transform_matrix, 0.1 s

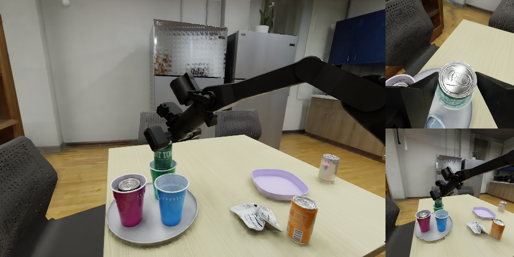R 555 284 193, 68 35 -64, 46 -89 0, 54. Camera 19 425 393, 88 -39 -26, -40 -92 3
matrix: 0.570 0.458 0.682 0.555 0.296 -0.889 0.350 0.284 0.766 0.003 -0.642 0.193; gripper: 0.054

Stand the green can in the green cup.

matrix: 0.570 0.459 0.681 0.555 0.296 -0.889 0.351 0.284 0.766 0.001 -0.642 0.178; gripper: 0.048
